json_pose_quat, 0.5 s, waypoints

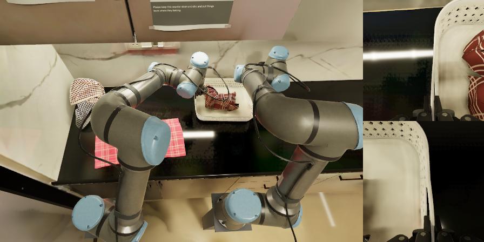R 566 -491 87, 0 0 -100, -4 -100 0, 6. L 582 -151 88, 14 -1 -99, -5 -100 0, 6. Camera -98 -40 1024, 49 -3 -87, -4 -100 1
{"right": {"position": [0.566, -0.491, 0.087], "rotation": [0.001, -1.000, 0.022, 0.002], "gripper": 0.006}, "left": {"position": [0.582, -0.151, 0.088], "rotation": [0.003, 0.997, -0.023, 0.069], "gripper": 0.006}}

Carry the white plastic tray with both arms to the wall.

{"right": {"position": [0.579, -0.491, 0.074], "rotation": [0.001, -1.000, -0.001, 0.003], "gripper": 0.000}, "left": {"position": [0.579, -0.151, 0.075], "rotation": [-0.004, 0.998, -0.001, 0.069], "gripper": 0.000}}
